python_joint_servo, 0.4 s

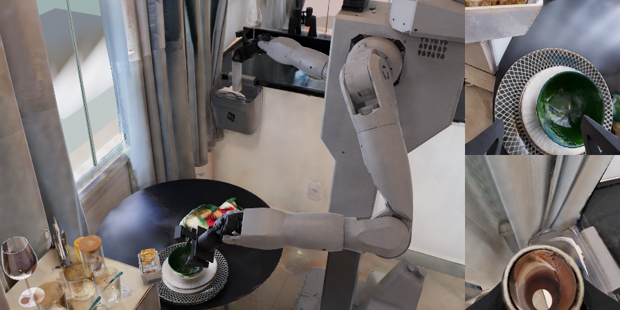R joints -19 -32 -5 75 -34 -44 -8, 737 -585 341, 78 -24 -58, -30 -95 -1, 48. L joints -31 28 25 -105 59 45 -9, 398 546 194, 64 4 -76, 37 -89 26, 67. Torso joints -100. Base. Camera -193 1528 1349, 34 -75 -56, -91 -41 0
right.servo_j([-0.329, -0.565, -0.082, 1.309, -0.592, -0.763, -0.133])
right.gripper.move(0.048)
left.servo_j([-0.540, 0.492, 0.442, -1.835, 1.022, 0.789, -0.161])
left.gripper.move(0.067)
torso.move(-0.100)
base.move(0.000, 0.000, 0.000)

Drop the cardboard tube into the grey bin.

right.servo_j([-0.437, -0.593, -0.074, 1.057, -0.561, -0.620, -0.107])
right.gripper.move(0.044)
left.gripper.move(0.069)
